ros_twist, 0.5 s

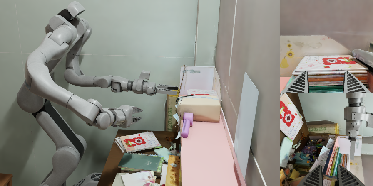R 390 -259 356, 43 86 -29, 13 26 96, 29. L 566 14 392, 100 -8 -6, -8 -100 1, 70. Camera 543 -1768 1023, -9 93 -34, 100 10 0

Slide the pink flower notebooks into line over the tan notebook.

right_twist: {linear: {x: 0.000, y: 0.000, z: 0.000}, angular: {x: 0.00, y: 0.00, z: 0.00}}
right_gripper: {position: 0.030}
left_twist: {linear: {x: -0.013, y: 0.008, z: 0.009}, angular: {x: 0.01, y: 0.03, z: -0.03}}
left_gripper: {position: 0.072}
